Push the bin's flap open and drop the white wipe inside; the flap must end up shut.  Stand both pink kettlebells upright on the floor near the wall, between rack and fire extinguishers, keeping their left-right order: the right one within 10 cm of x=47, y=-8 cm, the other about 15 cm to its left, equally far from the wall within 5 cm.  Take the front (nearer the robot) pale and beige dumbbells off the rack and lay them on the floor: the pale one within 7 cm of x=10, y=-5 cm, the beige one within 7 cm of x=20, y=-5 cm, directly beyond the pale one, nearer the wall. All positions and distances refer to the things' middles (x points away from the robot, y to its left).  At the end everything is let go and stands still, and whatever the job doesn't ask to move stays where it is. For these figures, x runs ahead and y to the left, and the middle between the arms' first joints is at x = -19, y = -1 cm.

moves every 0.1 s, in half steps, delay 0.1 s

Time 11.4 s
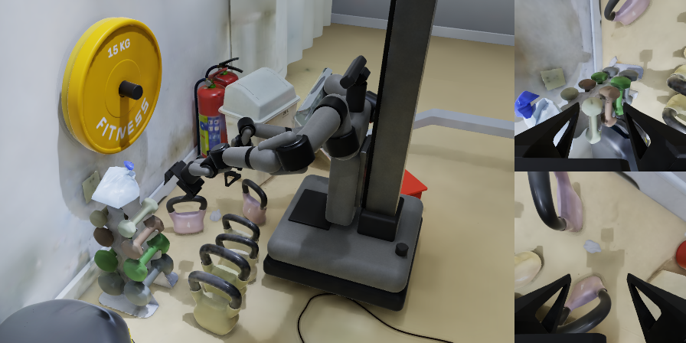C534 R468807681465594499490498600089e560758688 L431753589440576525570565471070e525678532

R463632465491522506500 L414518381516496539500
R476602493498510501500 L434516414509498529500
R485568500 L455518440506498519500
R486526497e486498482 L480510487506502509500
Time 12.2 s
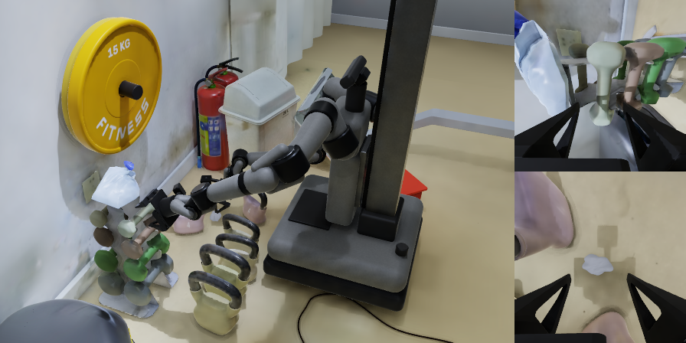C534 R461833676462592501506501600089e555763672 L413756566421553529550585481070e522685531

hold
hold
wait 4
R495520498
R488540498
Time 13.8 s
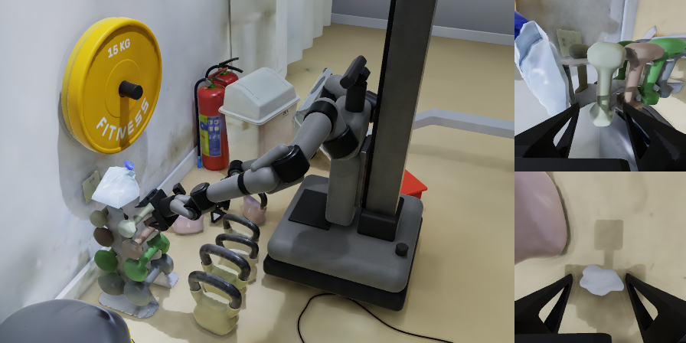C534 R456846675461592500506502600081e546757669 L413756566421553530550585482070e522685531

R504504505502500499491
R504504505502500499491
R503504501500500500491
R501502502500500500491
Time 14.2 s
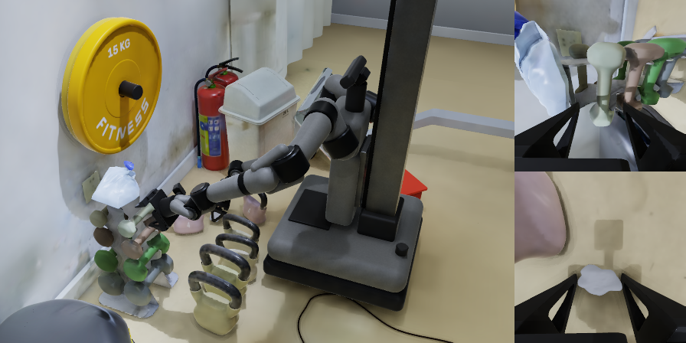C534 R457846675461592500506502600068e546757669 L413756566421553530550585482070e522685531

R503502501500500500491
R503502501500500500495
R503502501500500500491
R503502501500500500495
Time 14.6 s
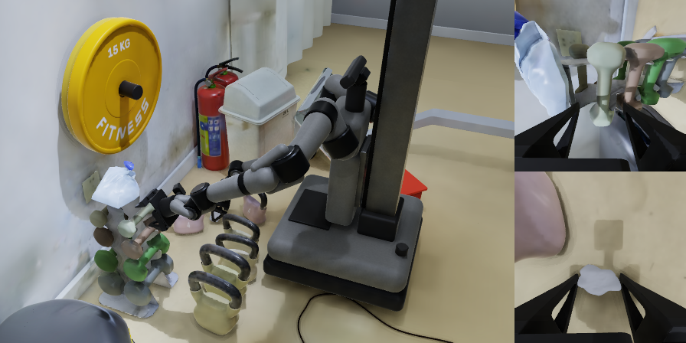C534 R457846675461592500506502600065e546758670 L413756566421553530550585482070e522685531

R503502501500500500495
R503502501500500500495
R502502499500500500506
hold
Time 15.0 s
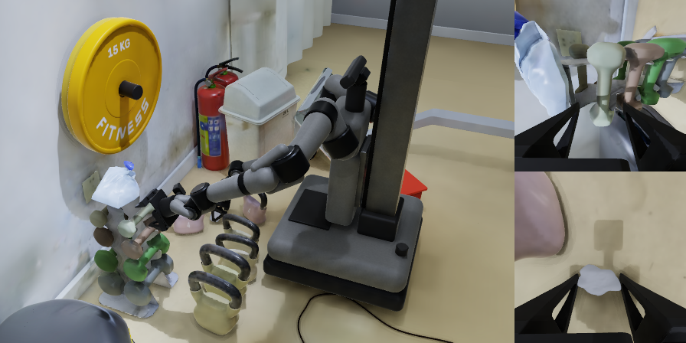C534 R457846675461592500506502600065e547759670 L413756566421553530550585482070e522685531

hold
R506476500
R511452500502498499500
R517410500511488496500
R520378501519478494500
R517368504531466492500
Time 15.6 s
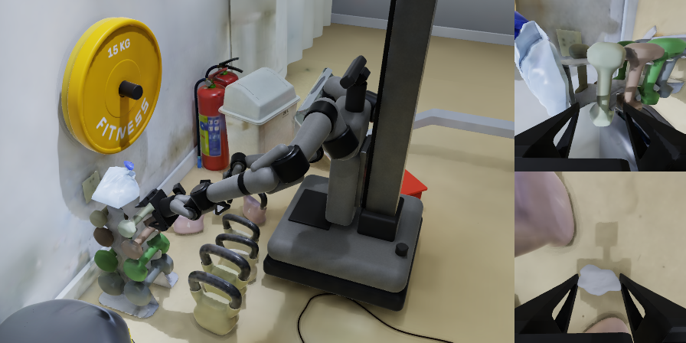C534 R461831674464593502497496600065e553760675 L413756566421553530550585482070e522685531

R516376509541458488500
R517374517543454489500
R518366523541454490500
R528368532542454487500
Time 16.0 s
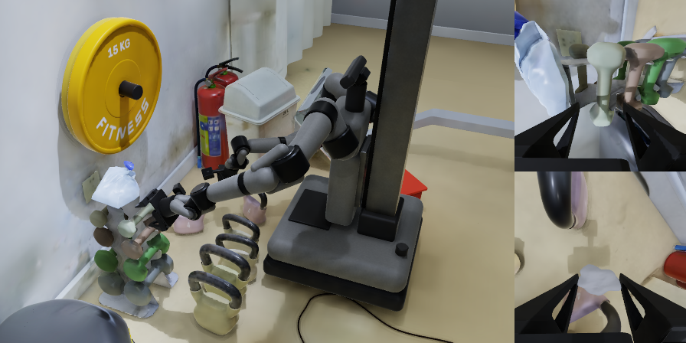C534 R468808674471594517464472589065e553749689 L413756566421553530550585482070e522685531

R533368541546454490500
R533364551548456492500
R531364552547456494500
R532366543545454493500
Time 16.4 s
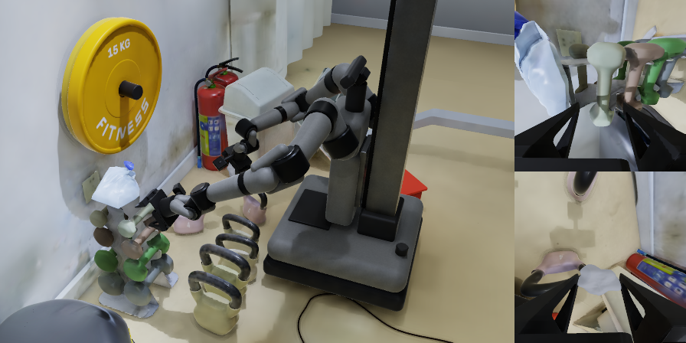C534 R477788680472590533437457564065e549722703 L413756566421553530550585482070e522685531

R534372538544454491500
R529370536545454493500
R528368532545452493500
R529370536545452493500
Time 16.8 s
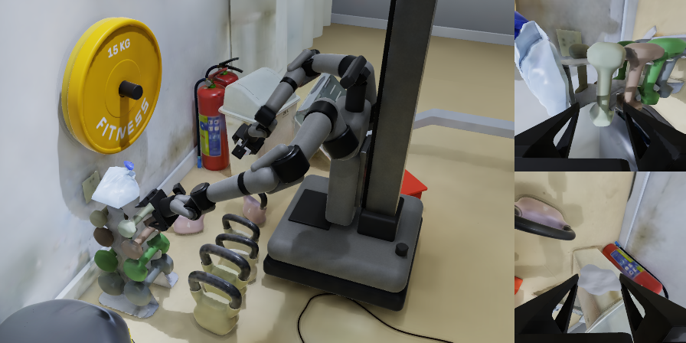C534 R489765688466580550415452519065e555681702 L413756566421553530550585482070e522685531

R529372540545452493500
R531378550544452491500e615356416
R534384559544452491500
R534392581545454493500
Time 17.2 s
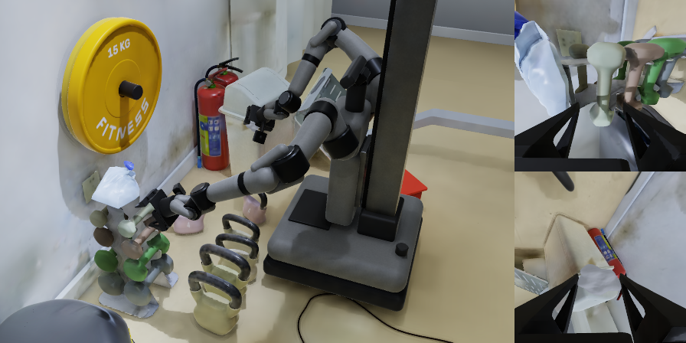C534 R498745699454568557411461475065e576654691 L413756566421553530550585482070e522685531

R534398592545454493500
R535416611542458492500e696552566
R540438626538462492500e687586574
R545468652532470489500e634580546
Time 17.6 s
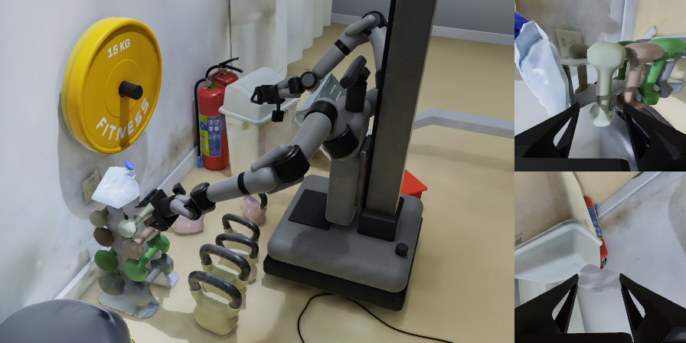C534 R503729717437555555427481435065e605652691 L413756566421553530550585482070e522685531

R540478665526480494500
R520496636519476494500
R514504626520476492500
R511514597514484492500e482516526
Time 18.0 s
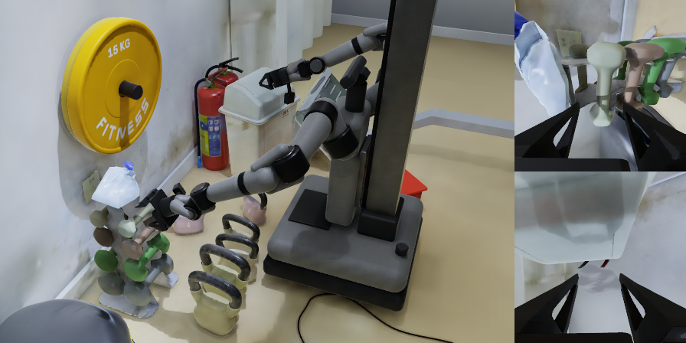C534 R509726749431548554436495423065e617661697 L413756566421553530550585482070e522685531

R505514567509488496500e487518527
R496510523502492499500
R503508512
R497498497
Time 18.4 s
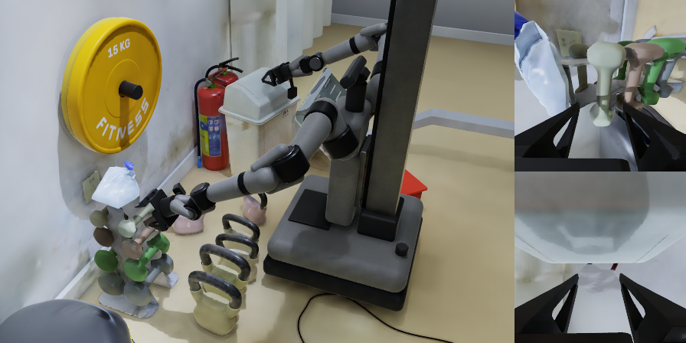C534 R511728758430548553439500421065e615663700 L413756566421553530550585482070e522685531

R496494495
R494494496
R494496496
R497498497
R497496497
R497498497
hold
R499516507
R498530518
R499544520
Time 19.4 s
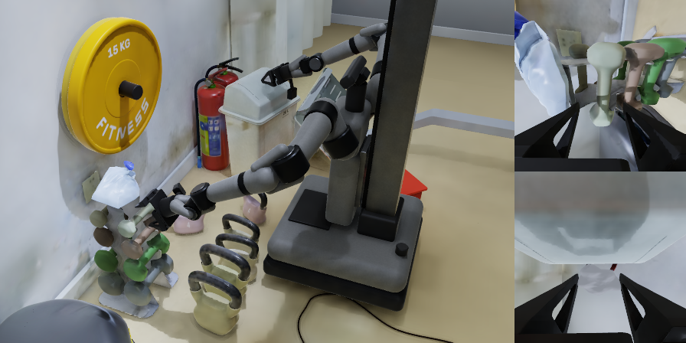C534 R510729758430548553440499420065e614663701 L413756566421553530550585482070e522685531

R501548514e490522523
R501544504e496524523
R510550503
R517542506499504496524
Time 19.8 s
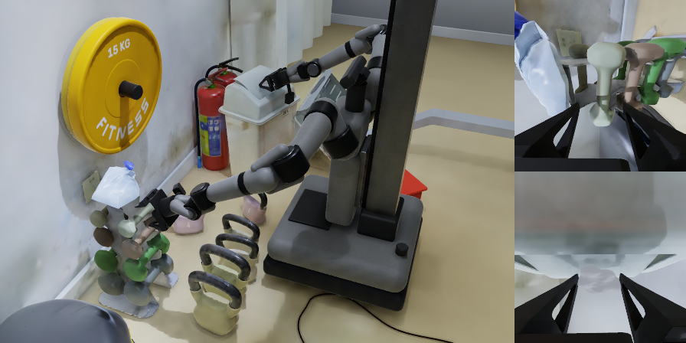C534 R508737760428547551441499419065e610666705 L413756566421553530550585482070e522685531

R510520504501502497524
R504500505502502499516
R502498506
R502498506
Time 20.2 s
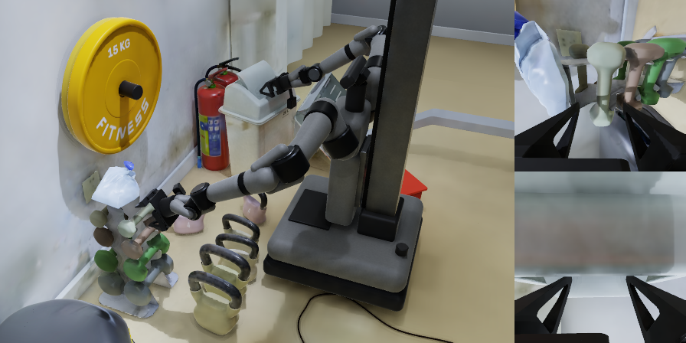C534 R510741760429548551441500419087e610667705 L413756566421553530550585481070e522685531

R502498506
R501498504
R500502504494500491500
R498506505486500482500
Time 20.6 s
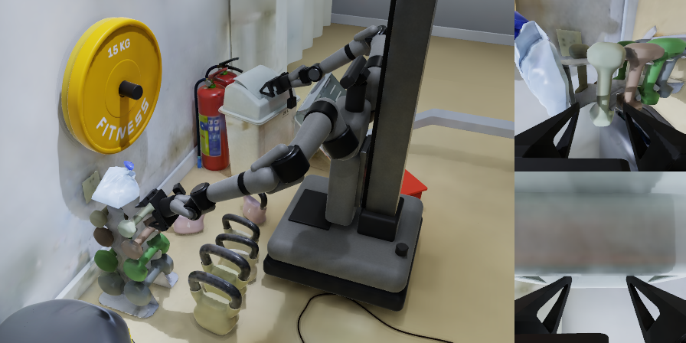C534 R511742760431551551441501419087e609666706 L413756566421553530550585481070e522685531

R490506508476500471500
R482504503470498462500e456494513
R480502499475498469500e454498514
R489514500480500476500
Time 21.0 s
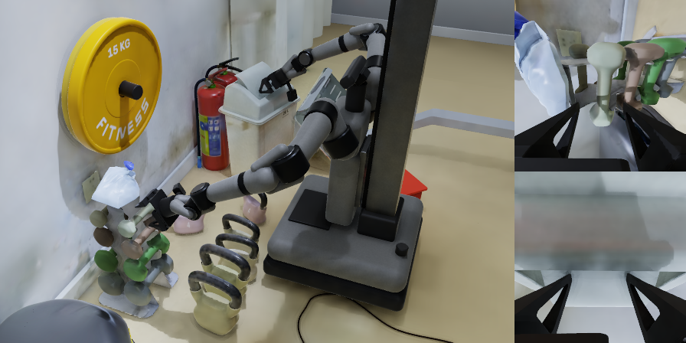C534 R507739762444571542441501419087e604665706 L413756566421553530550585481070e522685531

R509532496486500482500
R507524497493500492500
R502514495
R500506496
